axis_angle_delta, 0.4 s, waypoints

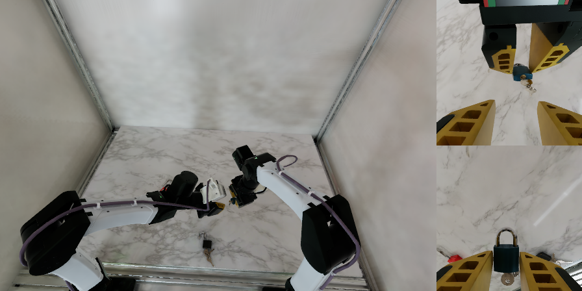R 291 -115 115, 4 23 -97, -87 -48 -15, 24. L 275 -57 133, 33 -79 -52, -94 -34 -9, 37. Camera -86 -49 825, 67 2 -74, 5 -100 2

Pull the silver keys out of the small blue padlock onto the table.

right position: 0.3 -0.2 0.6; rotation: -0.08 -0.02 -1.00 11.5; gripper: 0.0
left position: 0.0 -0.7 0.7; rotation: 0.29 -0.90 -0.33 3.7; gripper: 3.8
